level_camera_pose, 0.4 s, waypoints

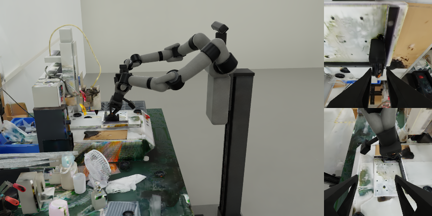R -227 588 1960, 7 57 -82, -100 2 -7, 71. L -286 699 1816, -37 93 -3, 11 1 -99, 29. Camera 933, 0 34 94, 100 0 0
R443647740507557418400502493071 L428675704463593497511501401029

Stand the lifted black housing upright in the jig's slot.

R443647740507557418400502493072 L432665704463593496510500400030
